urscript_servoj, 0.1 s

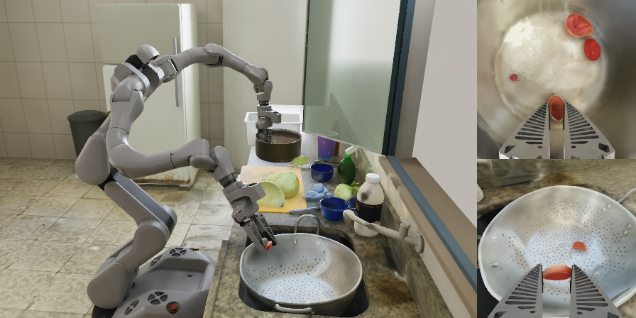R joints -47 -54 10 -97 93 -58 -52, 571 -554 175, 56 -28 -78, -44 -90 1, 53. L joints -67 55 141 -81 -81 58 -28, 519 417 189, 6 -4 -100, -51 -86 0, 27. Camera 604 -1763 920, -10 93 -34, 99 11 0
servoj([-0.8211, -0.9367, 0.1794, -1.6914, 1.6292, -1.0040, -0.9029]) # right
rq_move(143) # right
servoj([-1.1750, 0.9598, 2.4616, -1.4195, -1.4074, 1.0041, -0.4848]) # left
rq_move(198) # left

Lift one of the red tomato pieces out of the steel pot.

servoj([-0.6884, -0.9295, 0.0446, -1.5534, 1.5140, -0.9728, -0.7746]) # right
rq_move(144) # right
servoj([-1.2246, 0.9522, 2.4763, -1.4156, -1.3687, 1.0219, -0.5539]) # left
rq_move(197) # left
